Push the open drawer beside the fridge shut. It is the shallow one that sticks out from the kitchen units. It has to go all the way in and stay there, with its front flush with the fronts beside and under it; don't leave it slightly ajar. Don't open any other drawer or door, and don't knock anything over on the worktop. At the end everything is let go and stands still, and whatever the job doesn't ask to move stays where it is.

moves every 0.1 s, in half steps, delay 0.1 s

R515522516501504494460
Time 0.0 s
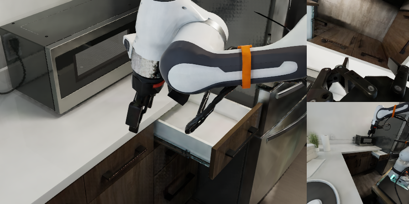C534 R492645444485597520466514407088e616584391

R529544532500508487460
R536552540502510483460
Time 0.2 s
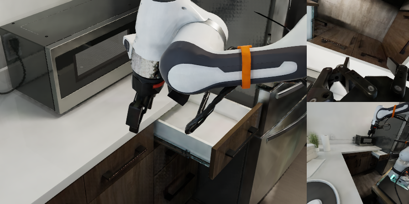C534 R492646444486597520466514407079e615584391

R544562550501512480460
R550566553502512479460
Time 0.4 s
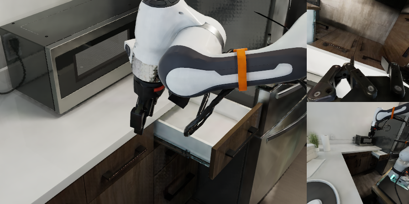C534 R494651447490597520465515408058e614584391

R556568554502514479460
R548554543502512483460
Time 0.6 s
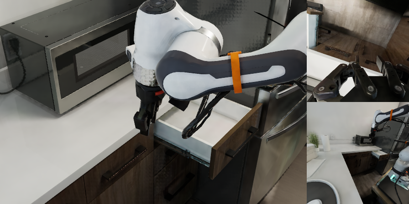C534 R497656450495598520463517408038e612583392

R548554543502512483468
R550556544503514486478
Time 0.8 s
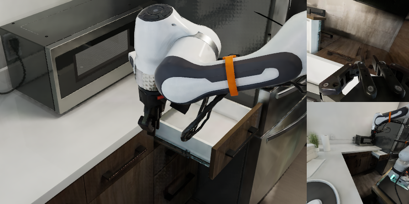C534 R501660453500598520462518409018e611583393

R556562549503514484488
R546552542502512487500
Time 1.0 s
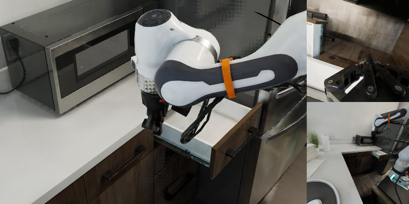C534 R504665456504598520460520410001e610583393

R545554544501512489500
R544556546503512490500
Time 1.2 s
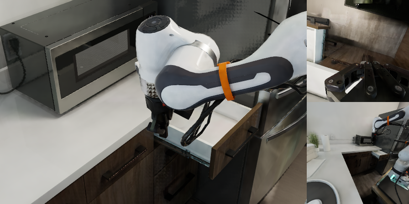C534 R507669459509598519459521411000e608583394

R550564553503514490500
R538554545503512495500
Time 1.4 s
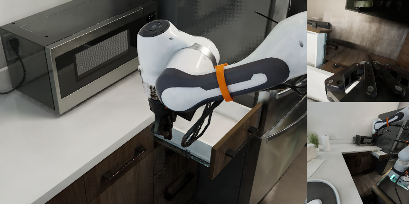C534 R511673462512598518457522412000e607583395

R540558546504512497500
R542560547504512497500
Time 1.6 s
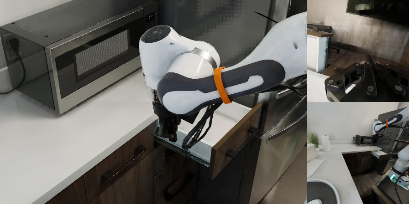C534 R514677465515597517455522414000e606582396

R549566550504512497500
R541554544504510497500
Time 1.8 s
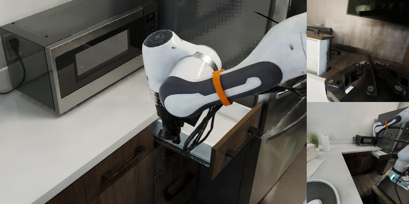C534 R517682468517597516453522415000e605582397

R541556544504510497500
R542558547504512500500
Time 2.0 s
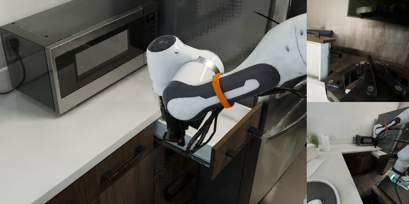C534 R521686470518597516451523416000e604582398

R546564551504512500500
R541554544504510502500
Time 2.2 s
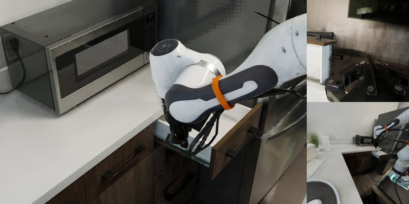C534 R524690473519597515449523417000e603582399

R543556545504510502500
R544558546505510503500
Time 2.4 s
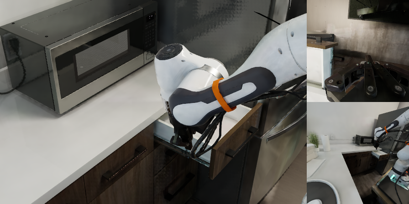C534 R527695476520597514447523418000e602582400

R549564550505512504500
R542554542505510504500
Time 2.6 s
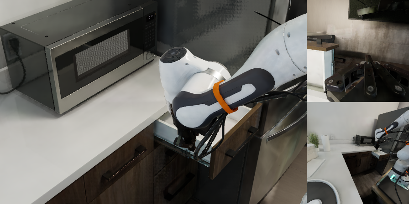C534 R530699479520597514445523420000e601582402

R543556543505510504500
R544558546506510505500
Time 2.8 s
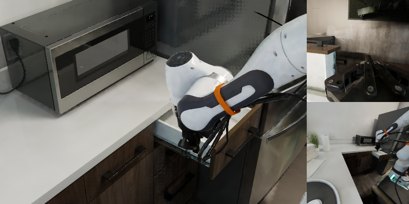C534 R533703482520597514443523421000e599582403

R549564550507512508500
R542554542506510505500
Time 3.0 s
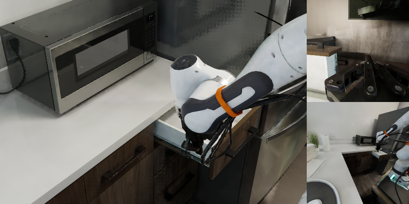C534 R536707485519597514441523423000e598582405

R543556543505510507500
R544556546507510508500
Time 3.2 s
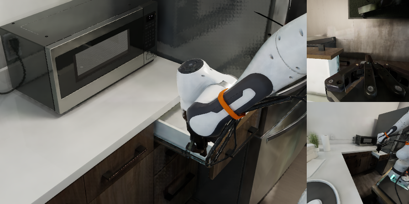C534 R540711488518597514438522424000e597582407

R548562552508510511500
R542552542507510508500
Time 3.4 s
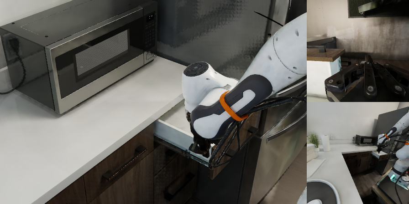C534 R543715492516598515436522426000e596583410

R543554543508508511500
R542556547510508512500
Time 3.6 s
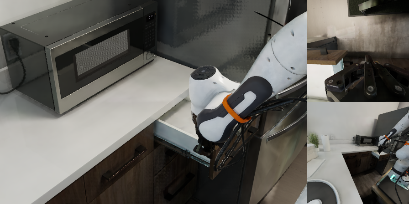C534 R546720495515598515434521428000e594583412

R548562552511510514500
R542552542508508511500
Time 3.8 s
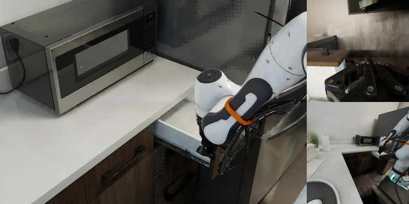C534 R549723498512598517432521429000e593584415

R543554543509508513500
R542556547511506514500
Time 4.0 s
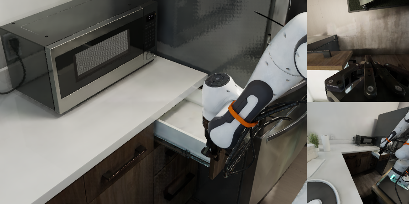C534 R553728501510598518430520431000e592584419

R547560554512506517500
R541552544510506512500
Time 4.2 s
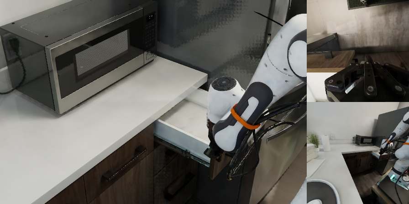C534 R555731505507598521428519433000e590586423

R544554548512504512500
R542554551513502515500
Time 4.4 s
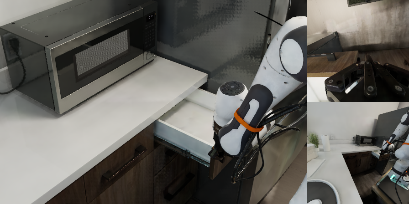C534 R559736508504597523426518435000e588587427

R545558559515504519500
R538548550513502515500
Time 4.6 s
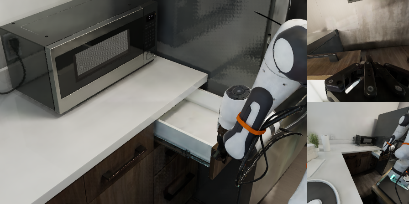C534 R561738510502597525425518436000e587589431

R539552552515500516500
R536554559516500517500
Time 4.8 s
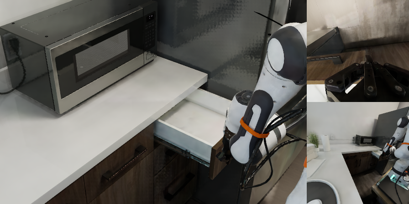C534 R566743515497596529423516439000e586592438

R532550558516498517500
R528552562518498518500
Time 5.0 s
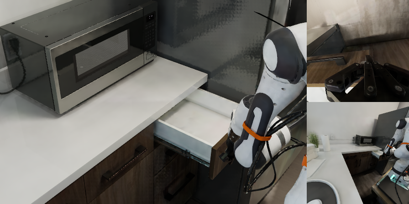C534 R568746518493594533421515440000e586595443

R517550566520498519500
R500542564518494518500
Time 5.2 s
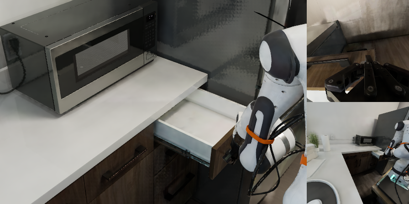C534 R571749522490592537420514441000e586600450

R488536561516492512500
R476524555514490509500
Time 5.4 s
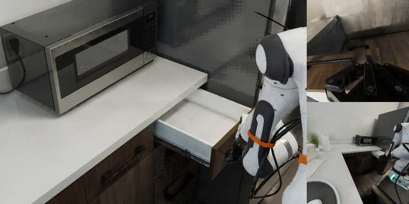C534 R572753526486590541420514442000e586604455

R467514550511490505500
R462506546509490504500
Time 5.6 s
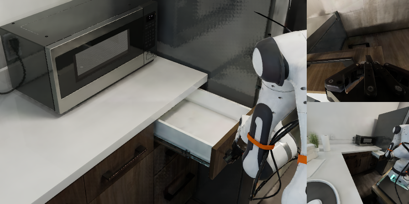C534 R571755529484589543420514441000e585608459

R461502543509490504500
R461498539509492504500
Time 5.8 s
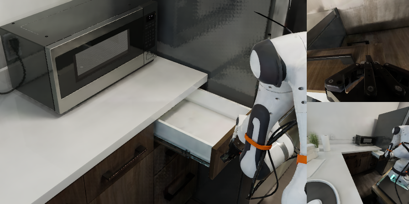C534 R568756532483588544421514440000e585609460

R462498537509492504500
R460500536509492504500
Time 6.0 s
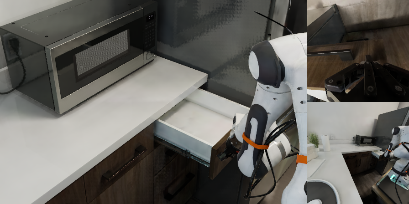C534 R565756535481588545422515439000e584611461

R454498540510492503500
R437496552512490503500
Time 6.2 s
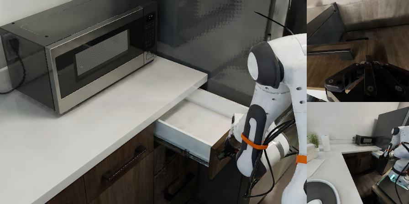C534 R564756536481587545423515438000e584611462

R424496561515488505500e481530520
R410496572517486506500
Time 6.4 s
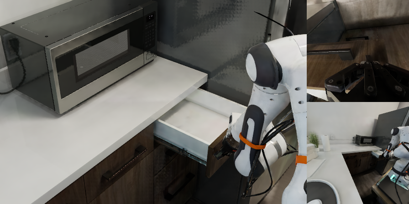C534 R562756538480587546424516437000e583613462

R401496576517486506500
R408496571516488508500
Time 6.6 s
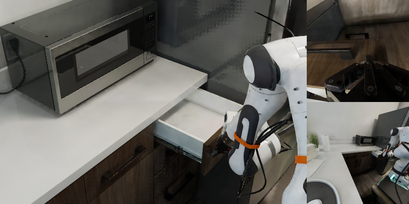C534 R557756542478585548425517436000e581614463

R405496572516488508500
R404498574516486508500
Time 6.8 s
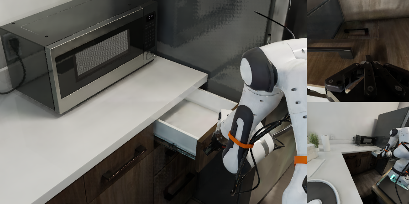C534 R551756546476584549427518434000e580617465

R399498575517486506500
R420498559515488505500
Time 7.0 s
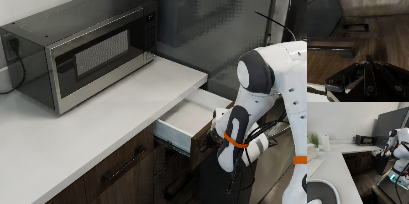C534 R548756549475582551428519433000e579619466

R418498560515488505500
R415498561515488505500
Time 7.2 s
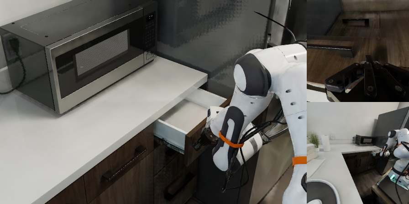C534 R541756554472580553430520432000e577622467

R409498569515488505500
R424498556513490506500
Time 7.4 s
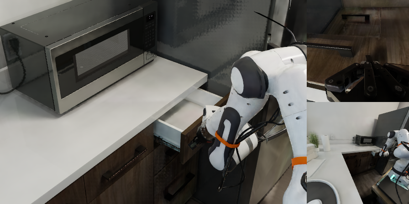C534 R537756557470579554431522431000e575624468

R420498559513490506500
R416500564513488504500
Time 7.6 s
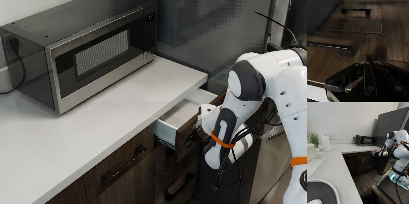C534 R532756561468577555432523430000e574627469

R409500569515488505500
R424500556512490503500
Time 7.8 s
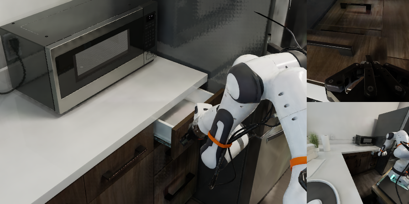C534 R529756563467576556433523429000e573629470

R422500556512490503500
R426500553510490503500
